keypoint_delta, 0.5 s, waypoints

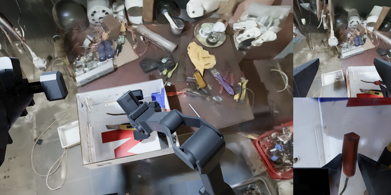R -48 832 286, -17 88 45, 18 48 -86, 21. L -282 474 250, -10 63 77, 99 -3 15, 86. Camera 866, 0 92 39, 100 0 0

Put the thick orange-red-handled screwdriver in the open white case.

R502503499497493512501505491 L500500500500500500500500500
